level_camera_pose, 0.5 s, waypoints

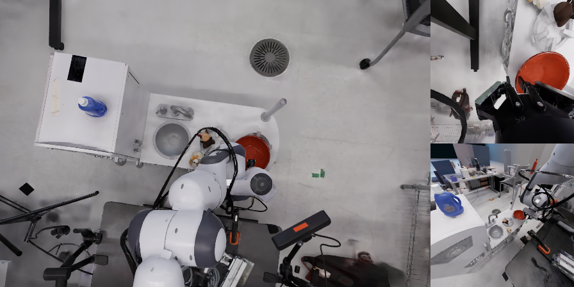R 135 1394 6, -1 100 8, 0 -8 100, 28. Camera 1474, 0 100 10, 100 0 0
R534848251499600508500492600028

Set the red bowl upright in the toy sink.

R535851253500600508500492600000
